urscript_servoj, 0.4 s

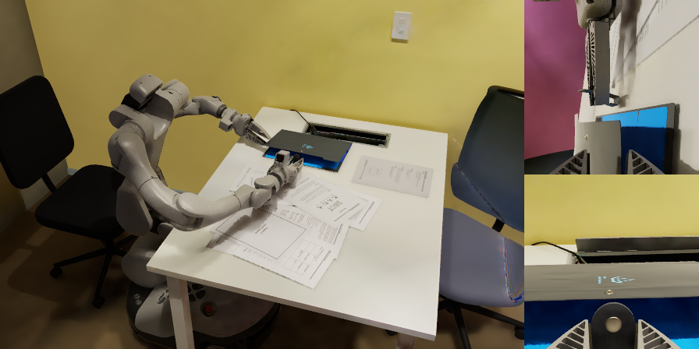R joints -4 -29 -92 -96 64 1 15, 463 306 37, 9 98 -19, 100 -9 0, 32. L joints 128 4 -64 -126 17 -57 -32, 299 390 53, 93 -31 -20, -25 -11 -96, 25. Camera 932 -1404 1175, -28 78 -56, 94 34 0
servoj([-0.0751, -0.5085, -1.6100, -1.6704, 1.1181, 0.0182, 0.2647]) # right
rq_move(187) # right
servoj([2.2297, 0.0779, -1.1087, -2.1965, 0.2939, -0.9963, -0.5610]) # left
rq_move(201) # left

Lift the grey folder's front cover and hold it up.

rq_move(203) # right
servoj([2.2257, 0.0799, -1.1069, -2.1895, 0.2873, -0.9980, -0.5578]) # left
rq_move(200) # left
